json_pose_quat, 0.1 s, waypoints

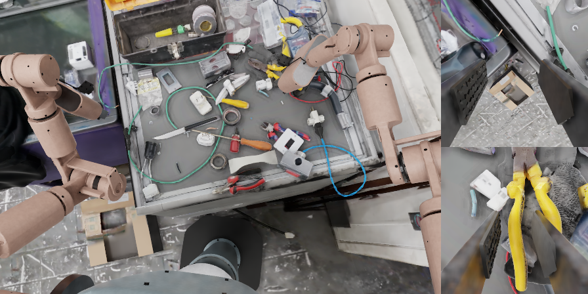R 643 -155 51, 18 29 -94, 89 -45 3, 30. L 462 381 106, 14 -8 -99, -40 -92 2, 50. Camera 187 -58 949, 23 7 -97, 12 -99 -5
{"right": {"position": [0.643, -0.155, 0.051], "rotation": [0.077, -0.838, -0.517, -0.153], "gripper": 0.030}, "left": {"position": [0.462, 0.381, 0.106], "rotation": [0.024, 0.976, -0.200, 0.076], "gripper": 0.050}}

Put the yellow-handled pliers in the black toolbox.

{"right": {"position": [0.643, -0.155, 0.037], "rotation": [0.079, -0.838, -0.517, -0.154]}, "left": {"position": [0.471, 0.361, 0.105], "rotation": [0.043, 0.945, -0.309, 0.102]}}
